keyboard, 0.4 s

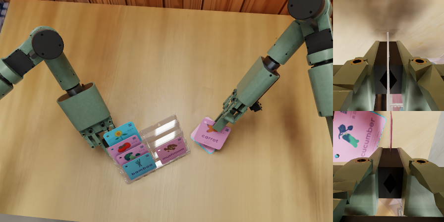R 119 694 166, -50 68 -53, -18 -68 -71, 0. L -178 747 108, 32 72 -62, 89 0 45, 2. Camera 781, -3 96 28, 100 3 0

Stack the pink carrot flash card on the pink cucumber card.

R> d2 f20 w6 k10 e13 j2 L> x2
